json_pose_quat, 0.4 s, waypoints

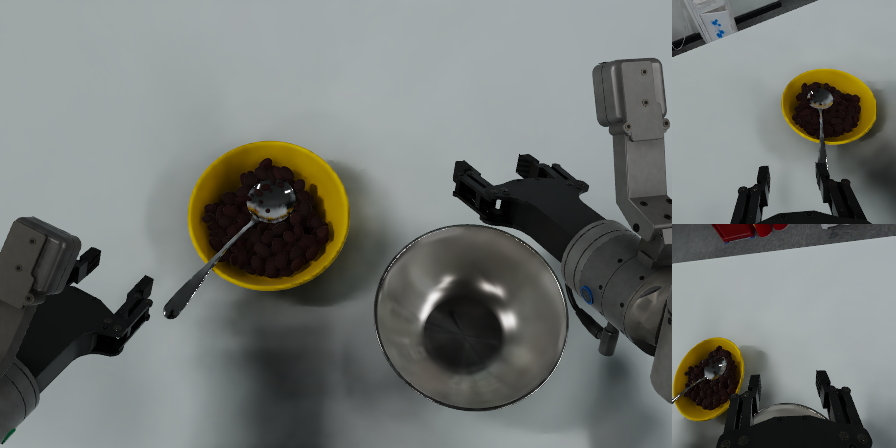R 477 -152 153, 73 37 -58, 23 -93 -30, 53. L 403 162 115, 75 -39 -54, -48 -88 -2, 44. Camera 122 -16 895, 39 0 -92, -1 -100 0
{"right": {"position": [0.477, -0.152, 0.153], "rotation": [0.187, -0.888, -0.040, -0.418], "gripper": 0.053}, "left": {"position": [0.403, 0.162, 0.115], "rotation": [0.109, 0.849, -0.220, 0.467], "gripper": 0.044}}

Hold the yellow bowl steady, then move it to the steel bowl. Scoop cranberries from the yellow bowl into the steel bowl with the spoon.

{"right": {"position": [0.489, -0.093, 0.116], "rotation": [0.278, -0.913, -0.043, -0.294], "gripper": 0.041}, "left": {"position": [0.380, 0.138, 0.075], "rotation": [0.135, 0.861, -0.280, 0.402], "gripper": 0.035}}
